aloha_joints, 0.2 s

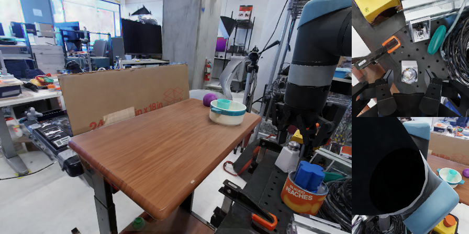R joints -204 -87 142 -143 -97 97, 357 -46 39, -7 -11 -99, -85 52 0, 54. Camera 337 432 251, 59 -71 -38, -75 -66 6
[-3.562, -1.526, 2.471, -2.502, -1.697, 1.698, 0.63]

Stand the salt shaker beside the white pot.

[-3.560, -1.455, 2.492, -2.592, -1.697, 1.698, 0.64]
